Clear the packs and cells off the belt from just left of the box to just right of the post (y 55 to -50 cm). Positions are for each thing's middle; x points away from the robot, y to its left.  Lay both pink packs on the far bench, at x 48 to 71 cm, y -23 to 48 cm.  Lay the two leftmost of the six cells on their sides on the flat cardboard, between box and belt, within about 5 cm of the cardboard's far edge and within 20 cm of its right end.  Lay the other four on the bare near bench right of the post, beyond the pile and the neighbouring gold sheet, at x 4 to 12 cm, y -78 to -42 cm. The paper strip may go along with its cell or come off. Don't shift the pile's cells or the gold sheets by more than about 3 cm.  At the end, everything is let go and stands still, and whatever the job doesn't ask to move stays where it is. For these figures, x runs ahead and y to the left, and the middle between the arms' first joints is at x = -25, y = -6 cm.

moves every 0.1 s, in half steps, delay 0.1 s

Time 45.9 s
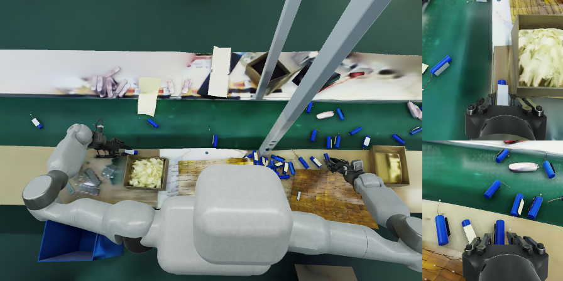C572 R648830330486583554597501524034e642696232 L396828338553585498499499400029e366714267

R491426489 L491432521
R483428487 L500436524
R459448491500502502500 L512452537502508506500
R443466492 L519466549505516512500
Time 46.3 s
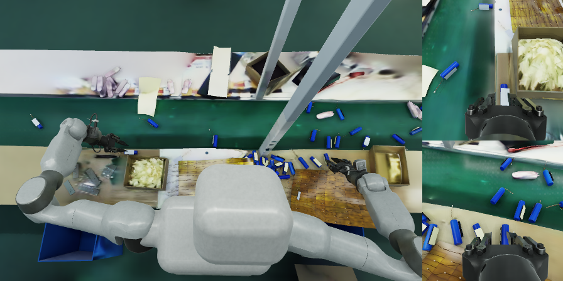C572 R644818328486583554597501524034e640694220 L394817342552586498499498400029e366711266

R429482495496500502509 L538484558507522514500
R429490495496500502509 L540500555509524515500
R428492499496500502506e495508486 L542508555509526515513
R427496495e497510490 L540510553509524517513
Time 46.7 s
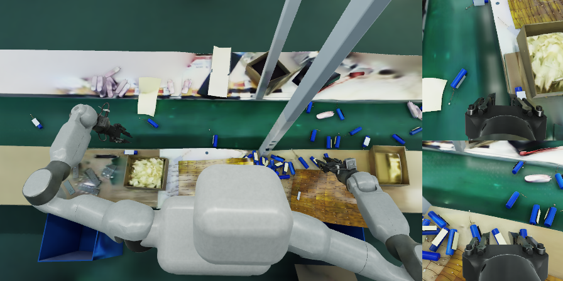C572 R631815326486584552597502524041e638693215 L400815352541591495482502402031e368713274

R424494501498502502500 L538510554507524520509
R424498497494502504500 L536506554507524520500
R422500499494500504500 L538502558507522520500
R422500503 L534500556507520520500
